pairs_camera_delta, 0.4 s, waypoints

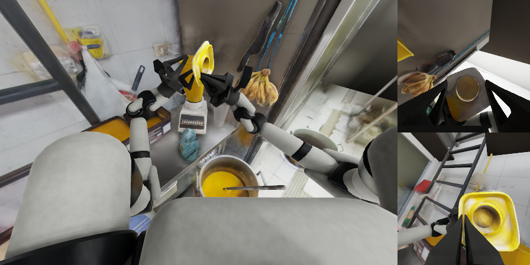R 12 -172 394, -84 -41 -36, 29 -89 34, 4. L -29 -225 427, 74 -61 -27, -36 -2 -93, 74. Base. Camera 544, 1 -69 -72

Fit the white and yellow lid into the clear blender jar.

R: rotation rx=+0.0 ry=+0.0 rz=+0.0 grip=-4 | L: position x=+25 y=+3 z=-12 rotation rx=-0.2 ry=+0.6 rz=-0.4 grip=-1 | base forward=+0 left=+0 turn_left=+0.0
